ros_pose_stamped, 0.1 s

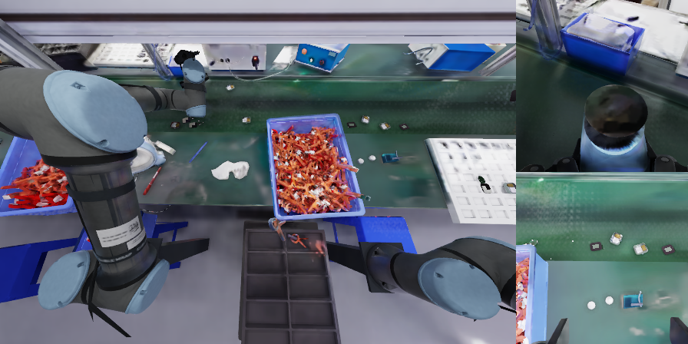R 371 -537 437, 49 -1 -87, 1 -100 2, 88. L 846 359 110, 67 38 -64, 49 -87 0, 51. Camera 117 2 648, 37 1 -93, 2 -100 -1
right_pose: {position: {x: 0.3711, y: -0.5366, z: 0.4367}, orientation: {x: 0.967, y: 0.009, z: 0.255, w: 0.008}}
right_gripper: {position: 0.0876}
left_pose: {position: {x: 0.8459, y: 0.3589, z: 0.1103}, orientation: {x: -0.876, y: -0.231, z: -0.410, w: 0.108}}
left_gripper: {position: 0.0509}

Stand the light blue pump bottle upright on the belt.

left_pose: {position: {x: 0.8463, y: 0.3610, z: 0.1071}, orientation: {x: -0.876, y: -0.233, z: -0.408, w: 0.110}}
left_gripper: {position: 0.0113}
